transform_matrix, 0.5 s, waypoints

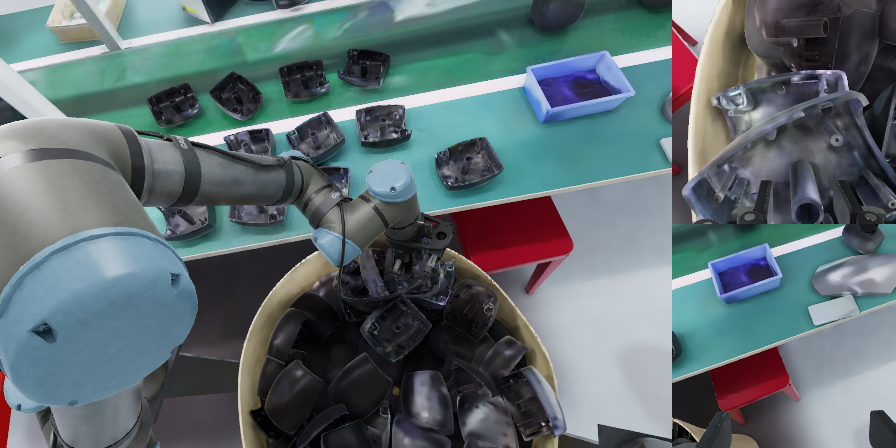R 373 -527 446, 51 3 -86, 1 -100 -4, 87. L 330 -57 -45, -15 -24 -96, -95 31 7, 44. Camera 76 -7 766, 37 16 -91, 19 -98 -10
right matrix: 0.863 0.006 0.506 0.373 -0.012 -0.999 0.034 -0.527 0.506 -0.035 -0.862 0.446; gripper: 0.087
left matrix: -0.283 -0.947 -0.154 0.330 -0.918 0.314 -0.243 -0.057 0.279 0.072 -0.958 -0.045; gripper: 0.044

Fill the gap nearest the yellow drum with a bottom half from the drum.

left matrix: -0.283 -0.947 -0.154 0.329 -0.918 0.313 -0.243 -0.059 0.278 0.073 -0.958 -0.051; gripper: 0.040
